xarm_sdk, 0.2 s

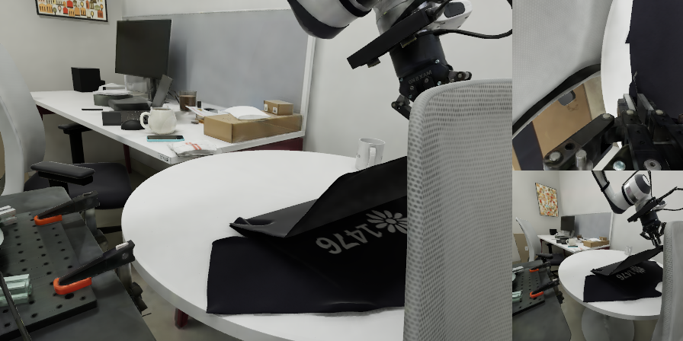R 647 -313 235, -2 -51 -86, 5 86 -51, 9. Camera 81 -541 345, 60 73 -33, 79 -61 6
arm.set_servo_cartesian([647.1, -312.5, 235.3, -149.2, 0.3, 176.8])
arm.set_gripper_position(86)

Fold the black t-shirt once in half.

arm.set_servo_cartesian([643.6, -331.5, 205.2, -143.5, -0.2, 177.4])
arm.set_gripper_position(0)
